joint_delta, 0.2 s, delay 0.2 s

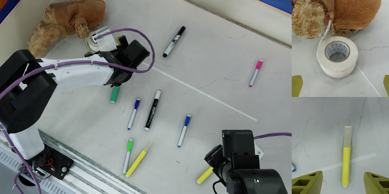R joints 30 82 59 -58 9 49, 247 -195 94, 19 -5 -98, -33 -94 -1, 49. L joints -19 112 63 -18 -57 -64, 416 316 59, 46 73 -51, 85 -53 1, 93. Camera 148 2 758, 24 13 -96, 48 -88 0

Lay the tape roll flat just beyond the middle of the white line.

R501503494486494514499 L503504507478491492500
